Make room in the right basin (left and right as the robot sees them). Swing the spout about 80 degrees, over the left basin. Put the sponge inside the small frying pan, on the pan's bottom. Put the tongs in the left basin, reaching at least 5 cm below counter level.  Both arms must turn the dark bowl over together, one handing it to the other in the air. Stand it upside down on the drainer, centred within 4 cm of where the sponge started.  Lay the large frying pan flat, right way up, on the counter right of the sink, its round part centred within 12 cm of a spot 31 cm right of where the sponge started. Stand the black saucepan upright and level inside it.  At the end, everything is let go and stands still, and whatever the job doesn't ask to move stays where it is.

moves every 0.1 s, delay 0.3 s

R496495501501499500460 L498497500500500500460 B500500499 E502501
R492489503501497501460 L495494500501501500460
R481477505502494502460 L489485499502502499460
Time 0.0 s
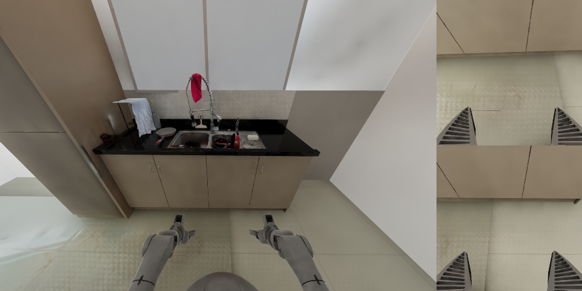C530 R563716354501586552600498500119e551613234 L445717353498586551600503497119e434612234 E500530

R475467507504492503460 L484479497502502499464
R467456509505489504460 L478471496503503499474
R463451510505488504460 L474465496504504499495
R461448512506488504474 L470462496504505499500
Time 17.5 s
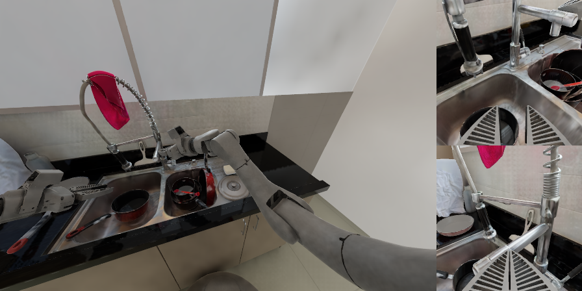C530 R421585383417538540543499590000e538585292 L376611347532557576592501460039e389565209 E500530

R461501502500504500500e477482499
R465497508501504500500
R467497509500504500500
R476497507
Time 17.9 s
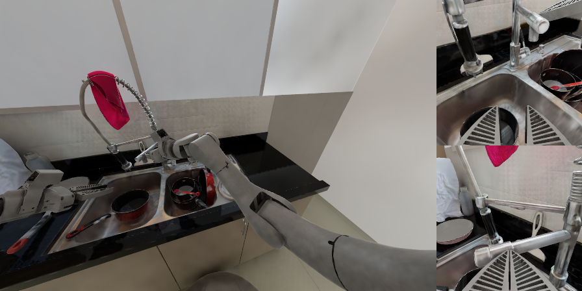C530 R408587381419539544548500588000e528582289 L376611347532557576592501460039e389565209 E500530

R484497505e496486509
R493497505e503494509
R501498506
R502500503
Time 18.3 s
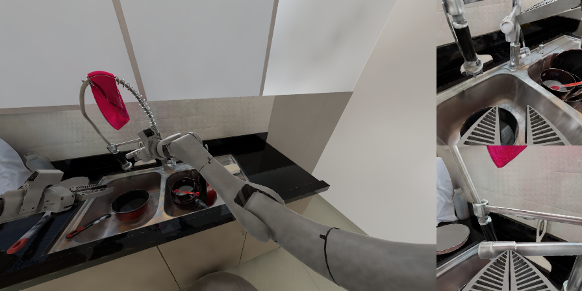C530 R394587384421539548552500585000e519574288 L376611347532557576592501460039e389565209 E500530

hold
hold
hold
R506497497500501500540
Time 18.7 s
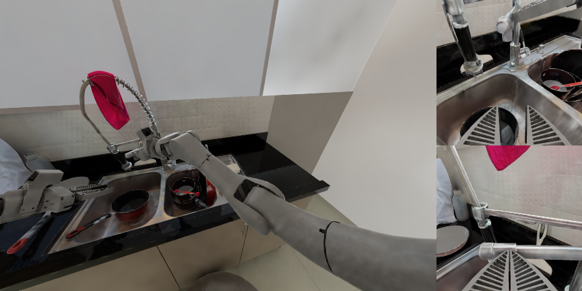C530 R393586385422539549553500585000e520572290 L376611347532557576592501460039e389565209 E500530

R511494494500501500540
R523494487499500500540
R534491483499501500526e526523503
R544500488501505500516e529530496
R549510495503509499506
R555524498502513500500
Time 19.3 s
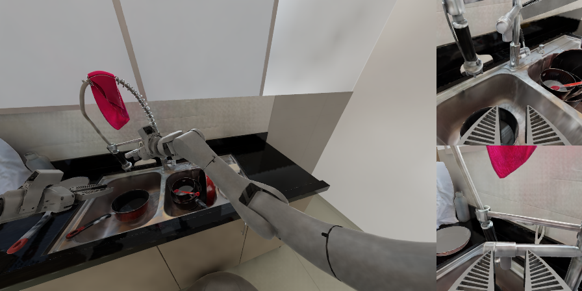C530 R399581381422538549553500585050e523577289 L376611347532557576592501460039e389565209 E500530

R561531502503517501500
R564536503503518500500
R562534501503518501500e530534458
R563533502503518501500e530529458
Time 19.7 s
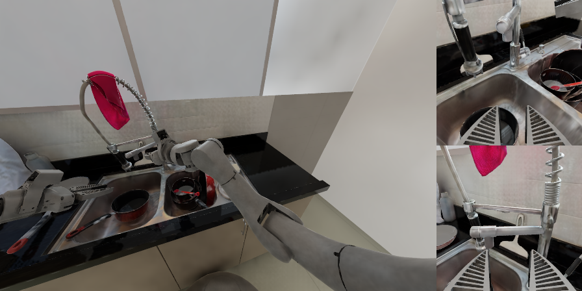C530 R420584380430535562565496576060e534590282 L376611347532557576592501460039e389565209 E500530

R563533502503518501500
R562533501504518501500
R561533500504517501500
R559532501503516501500
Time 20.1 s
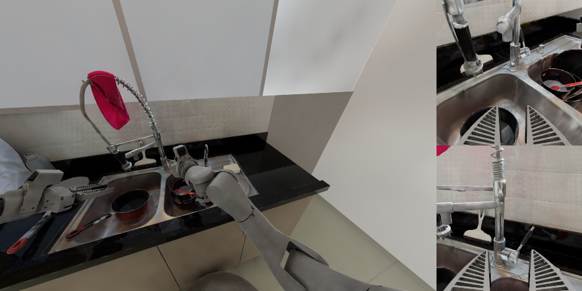C530 R445595383449529581583493555060e544603265 L376611347532557576592501460039e389565209 E500530

R555529501503516501500
R545524501502513500500
R536522500501510500500
R526514501501507500500e501501483
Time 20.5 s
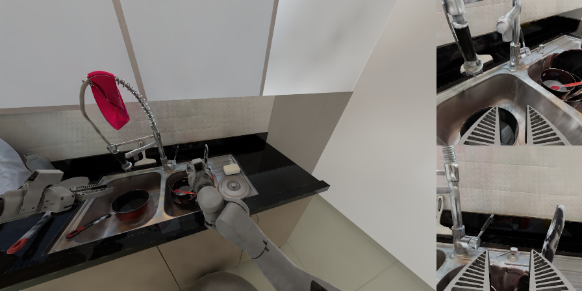C530 R470605384470523592594492533060e553609250 L376611347532557576592501460039e389565209 E500530

R517510500501505500500e498500487
R507506499
R504504500
R503502500
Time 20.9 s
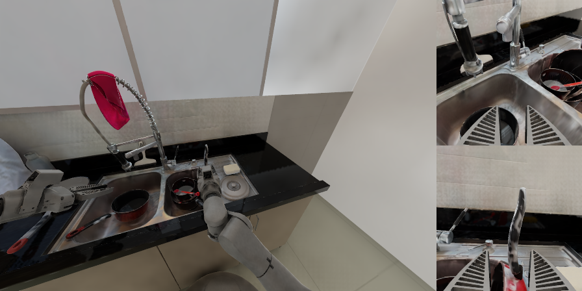C530 R482611385482520596597491520060e555610242 L376611347532557576592501460039e389565209 E500530

R503501500
R503501501
R503501501
R502501500
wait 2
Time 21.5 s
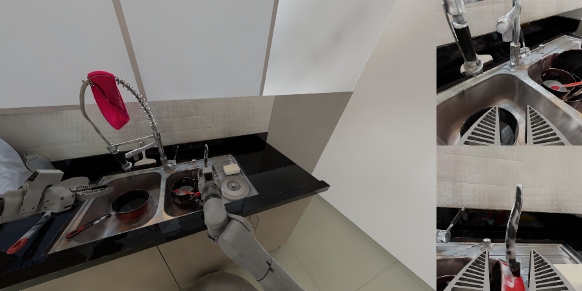C530 R483612385483520596598491519060e555610241 L376611347532557576592501460039e389565209 E500530

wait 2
R499501506
R498503512
R494503524500499499500
R491504533
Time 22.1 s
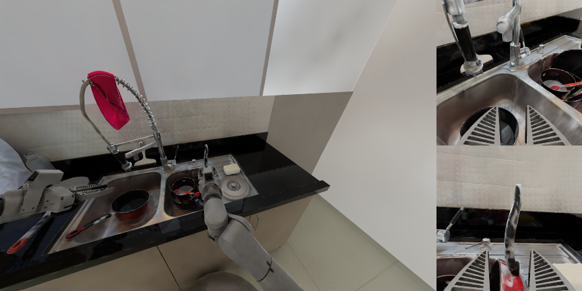C530 R484613385483520596598491519060e555610241 L376611347532557576592501460039e389565209 E500530

R492503534
R491502532
R493500523
R495498515
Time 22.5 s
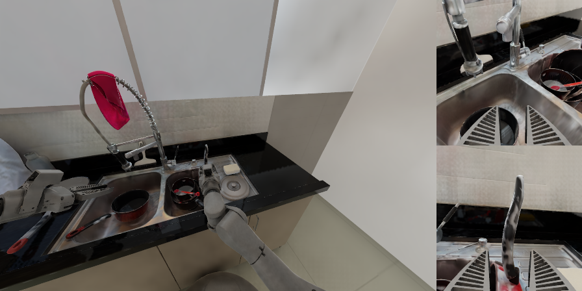C530 R483616394483521596598490519060e552609248 L376611347532557576592501460039e389565209 E500530

R496498507
R497498503
R497498501
R497498501
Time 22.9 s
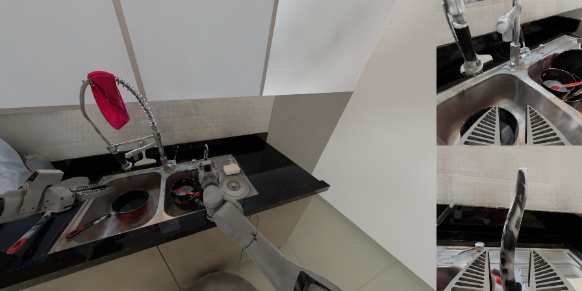C530 R481617402484521596598490519060e549607254 L376611347532557576592501460039e389565209 E500530

R498498501
hold
hold
hold
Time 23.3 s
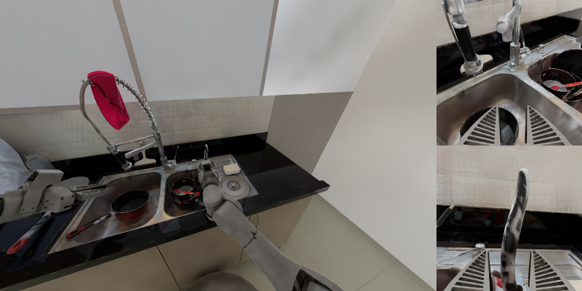C530 R481617403483521596598490519060e549607255 L376611347532557576592501460039e389565209 E500530

hold
R500500500500500500460
R500500500500500500460
R500500500500500500461
R500500500500500500479
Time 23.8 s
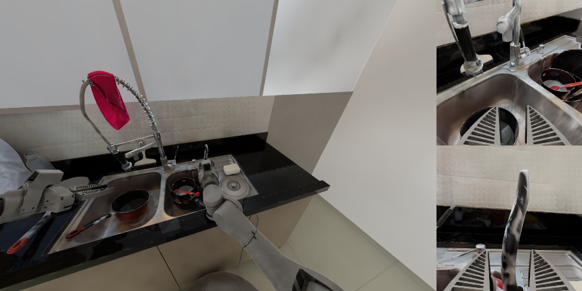C530 R480617403483520596598490519050e549607255 L376611347532557576592501460039e389565209 E500530

R500500500500500500479
R500500500500500500479
hold
hold
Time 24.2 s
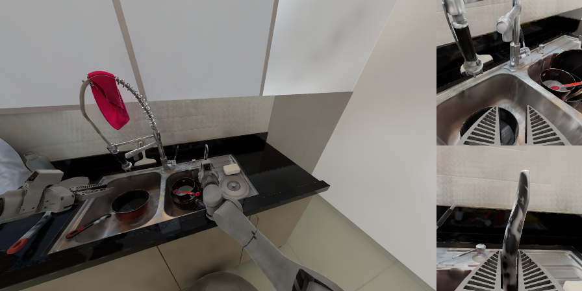C530 R480617403483520596598490520022e549607255 L376611347532557576592501460039e389565209 E500530

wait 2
R501493499501501500490
R502486498
R505468496504501500490
R508454494506501500490
R510447493507501500490
R511446493506501500490
R511443493506501500490
